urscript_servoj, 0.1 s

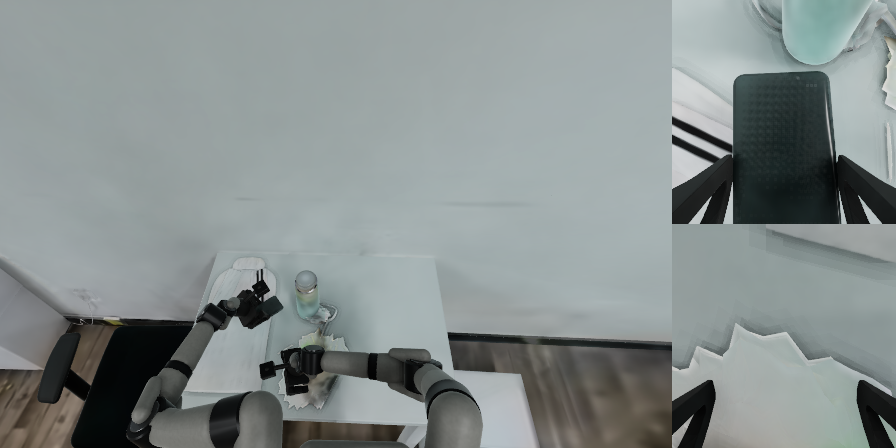R joints -33 1 -80 -88 -7 54 -43, 313 168 19, -7 33 -94, 98 19 -1, 89. L joints -17 64 -21 -100 23 27 -49, 513 255 106, 29 -50 -82, -86 -51 0, 64. Camera -60 14 1180, 66 -2 -75, -6 -100 -3
servoj([-0.5831, 0.0128, -1.3960, -1.5371, -0.1210, 0.9496, -0.7474]) # right
rq_move(3) # right
servoj([-0.2973, 1.1181, -0.3618, -1.7517, 0.3963, 0.4681, -0.8573]) # left
rq_move(75) # left

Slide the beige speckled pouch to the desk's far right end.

servoj([-0.5877, 0.0824, -1.3694, -1.5753, -0.1085, 0.9359, -0.7432]) # right
rq_move(190) # left
